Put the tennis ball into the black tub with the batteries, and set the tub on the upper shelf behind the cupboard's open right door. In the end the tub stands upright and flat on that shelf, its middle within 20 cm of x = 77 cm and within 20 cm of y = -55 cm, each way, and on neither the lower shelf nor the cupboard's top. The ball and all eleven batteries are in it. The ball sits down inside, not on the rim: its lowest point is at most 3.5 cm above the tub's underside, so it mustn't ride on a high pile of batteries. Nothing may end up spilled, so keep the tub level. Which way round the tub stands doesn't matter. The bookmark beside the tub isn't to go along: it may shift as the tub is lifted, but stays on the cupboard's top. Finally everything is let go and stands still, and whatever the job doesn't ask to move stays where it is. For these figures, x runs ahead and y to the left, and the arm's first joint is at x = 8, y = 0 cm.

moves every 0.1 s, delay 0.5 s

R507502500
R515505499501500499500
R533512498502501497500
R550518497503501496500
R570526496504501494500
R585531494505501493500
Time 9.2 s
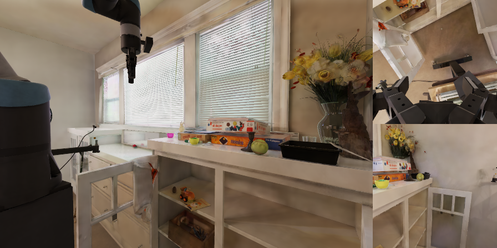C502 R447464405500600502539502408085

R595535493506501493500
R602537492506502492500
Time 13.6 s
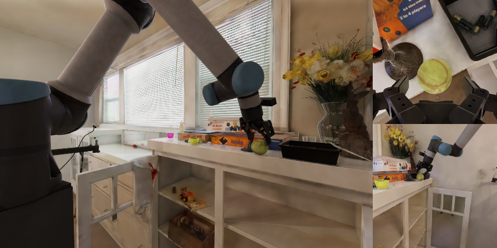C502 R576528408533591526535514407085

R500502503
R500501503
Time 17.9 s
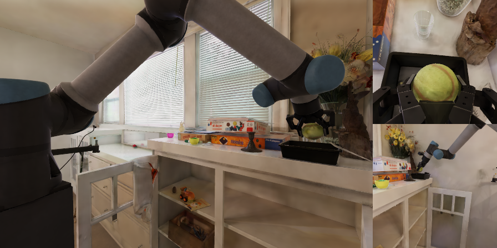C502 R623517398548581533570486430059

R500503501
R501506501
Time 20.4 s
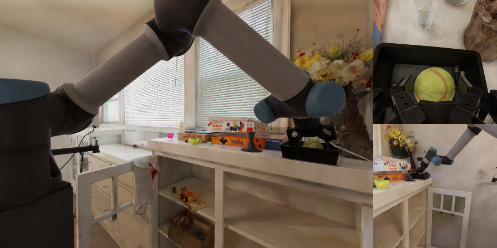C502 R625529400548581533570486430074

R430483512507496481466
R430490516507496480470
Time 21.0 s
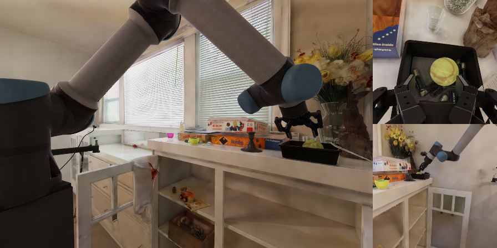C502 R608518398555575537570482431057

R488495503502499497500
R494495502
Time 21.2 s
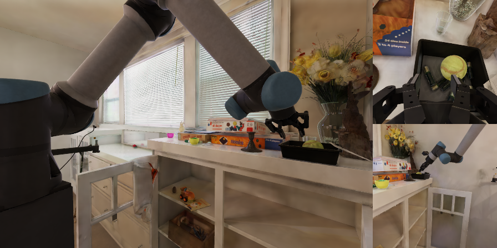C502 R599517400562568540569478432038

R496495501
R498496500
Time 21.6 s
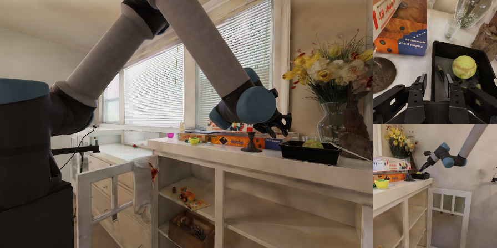C502 R593517402565563543569475432030

hold
hold
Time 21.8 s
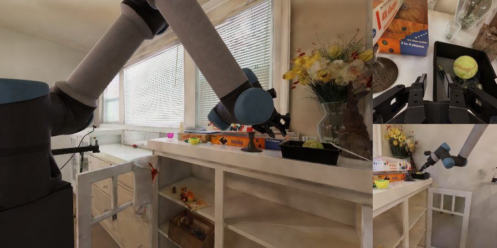C502 R592517402565563543569475432030

hold
hold
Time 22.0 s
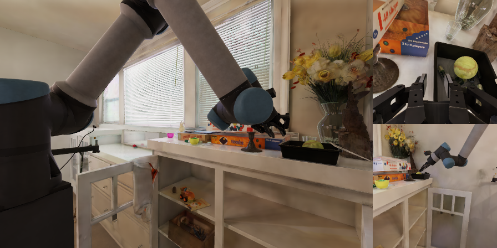C502 R592516402565562543569475432030

hold
hold
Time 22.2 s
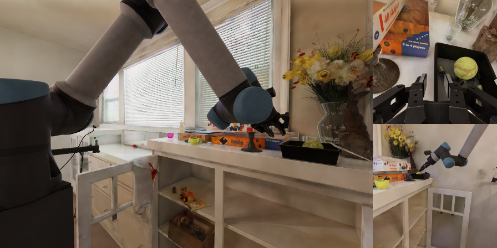C502 R591516402565562544569475432030

hold
hold
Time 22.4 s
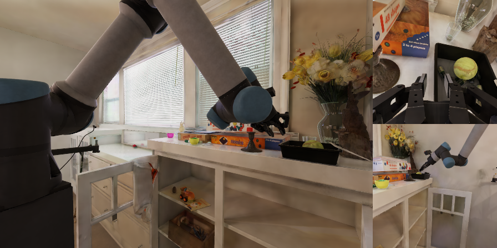C502 R592515402565562543569475432030

R504504503
R508507505
R517514511
R525521517
R530528522
R533532525
R532533524
R529532523
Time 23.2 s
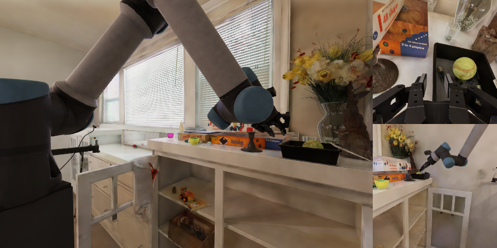C502 R593516402565562543569475432030

R524528519
R520525516
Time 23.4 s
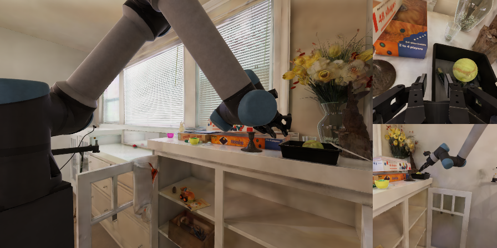C502 R596518404566562543569475432030

R513518512
R508513509
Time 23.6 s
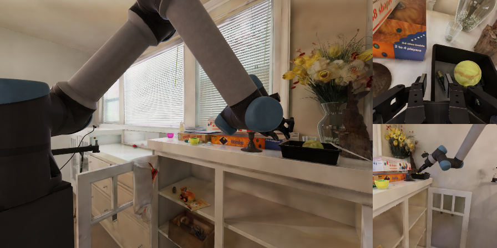C502 R600522407566562543569475432030

R504508506
R501506504
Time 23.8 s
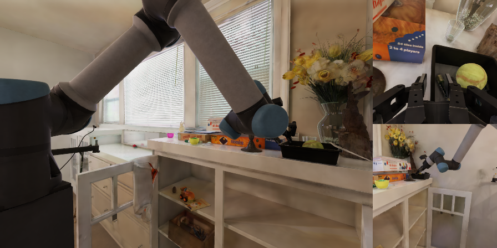C502 R604525409566562543569475432030

R500504503
R500504503
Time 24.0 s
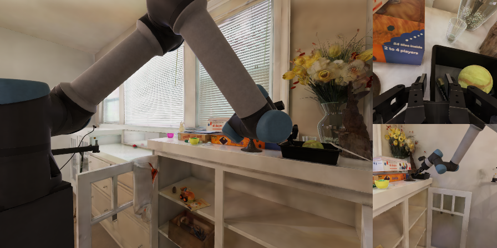C502 R606528411566562543569475432030

R499503503
R499502502
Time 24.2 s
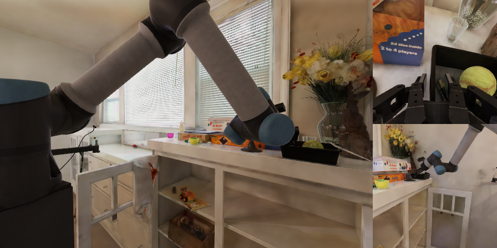C502 R607529411566562543569475432030

R499501501
hold
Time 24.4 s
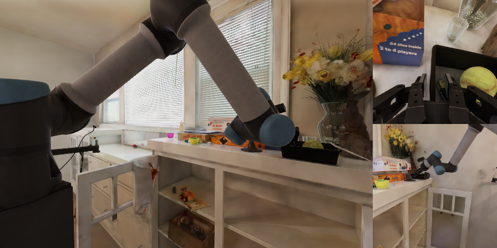C502 R607529412566562543569475432030

hold
hold
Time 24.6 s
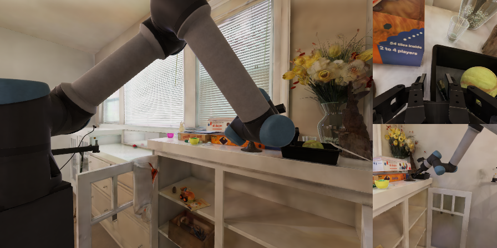C502 R607530412565562543569475432030

R500500500500499500470
R500499500500499500470
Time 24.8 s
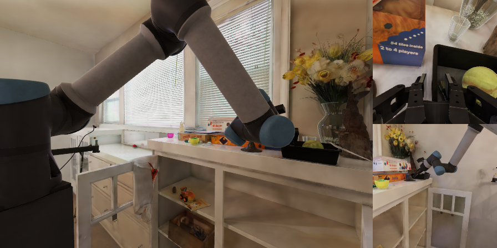C502 R607530412565562543569475432030

R500499500500499500470
hold
R501499499500500500479
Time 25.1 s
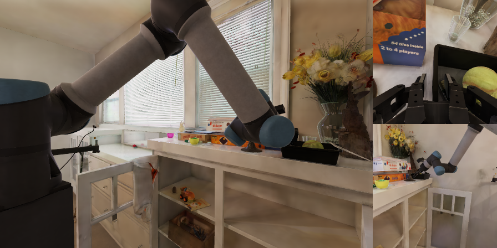C502 R607530412565562543569475432030

R501499499500500500492
R501499499500500500492
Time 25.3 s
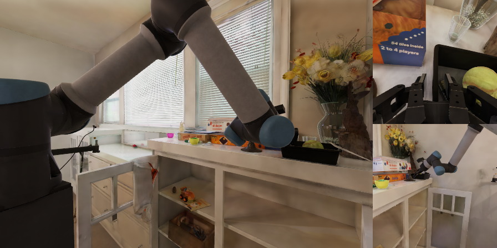C502 R607530412565562544569475432030

R501499499500500500492
R498496496
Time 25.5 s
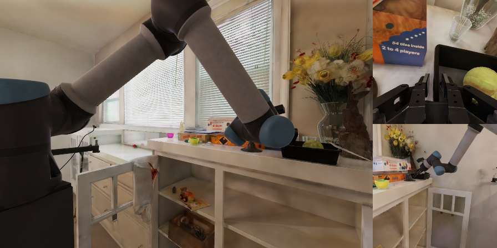C502 R607530413565562544570475433008

R494492493
R486491484
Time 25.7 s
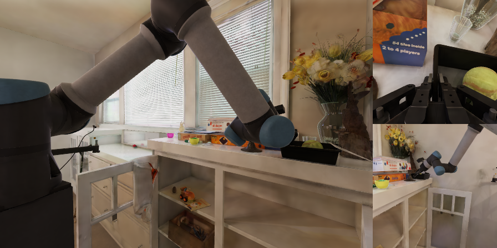C502 R607530413565562544570475433008

R478491478500498499492
R474491481500491499492
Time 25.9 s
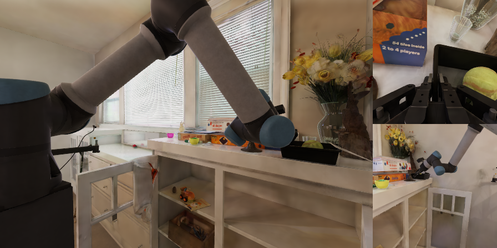C502 R607530413565562544570475433008

R472493487500484499492
R467493502500480499492
R462494515500479499492
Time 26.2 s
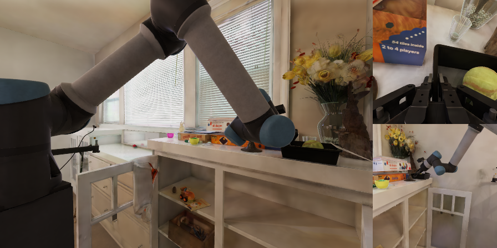C502 R606530411564563544570476433008

R453493521500484499492
R445492523500490499492
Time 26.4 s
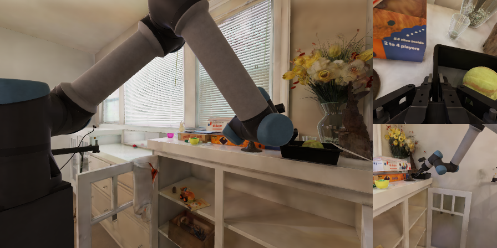C502 R603529409564563545571476433008

R437491501500496499492
R432489480500500499492
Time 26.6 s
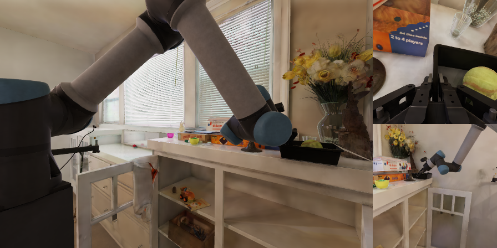C502 R600529407560563549575475439008

R429488461500502499492
R428488447500504499492
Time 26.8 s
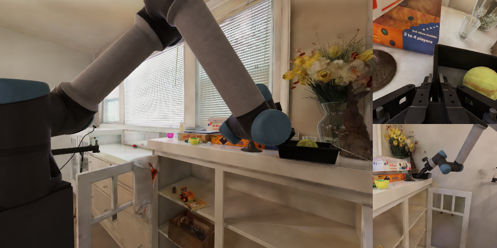C502 R595529409556563554580475445008

R428494441500505499492
R428500438500505499492
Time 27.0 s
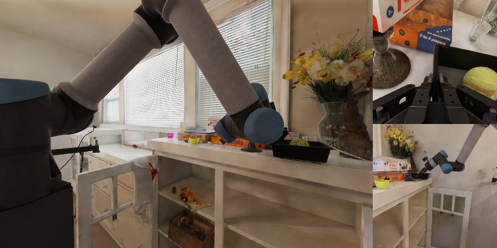C502 R589528411554563556582475448008

R439524449500505499492
R450547460500505499492
